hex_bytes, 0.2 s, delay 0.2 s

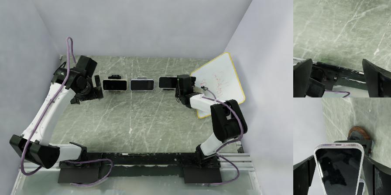R 241 847 630, 25 54 80, 1 83 -56, 76. L -229 711 421, -12 90 41, 96 0 27, 87. Camera 965, 4 85 52, 100 -5 0

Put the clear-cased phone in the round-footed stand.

7FF8088B88098188109A3800800800800800800000
